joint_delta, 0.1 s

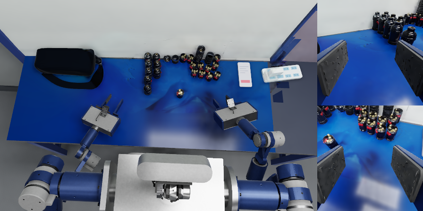R joints -105 87 102 -150 27 90 -16, 397 -237 172, 70 27 -66, 34 -94 -2, 54. L joints -50 -82 115 -121 30 8 -21, 404 250 91, 89 -37 -27, -38 -92 2, 56. Camera 1 37 1297, 30 0 -95, 5 -100 1

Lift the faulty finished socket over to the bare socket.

R514509488507488517501500 L491500505510501493503498
